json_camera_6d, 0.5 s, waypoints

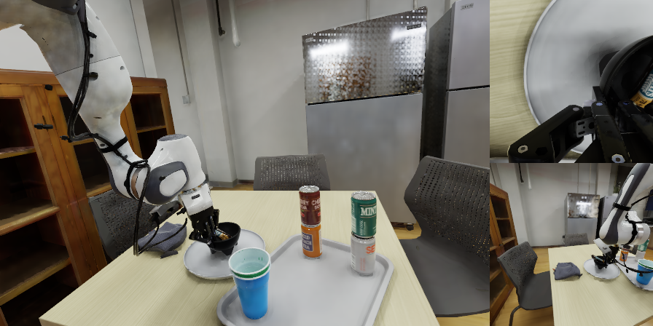R -97 239 724, 22 88 42, 38 -48 79, 7. Camera 464, -12 -97 -23
{"arm": {"position": [-0.097, 0.239, 0.724], "rotation": [-0.899, 0.014, 0.438, 0.379, -0.478, 0.792], "gripper": 0.007}}

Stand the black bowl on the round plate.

{"arm": {"position": [-0.094, 0.252, 0.731], "rotation": [-0.897, 0.003, 0.441, 0.385, -0.482, 0.787], "gripper": 0.000}}
